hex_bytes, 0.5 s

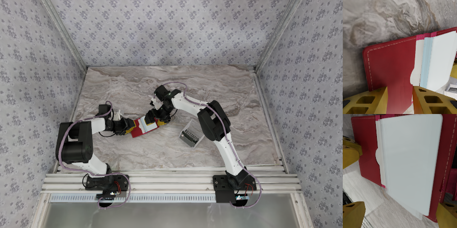R -97 912 466, -57 78 -25, 72 62 31, 70. L -209 934 455, 65 71 28, 65 -71 28, 22. Camera 955, 0 87 50, 100 0 0

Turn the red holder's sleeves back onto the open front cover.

8057C582D8008008004058008008007F97FF7FEC36
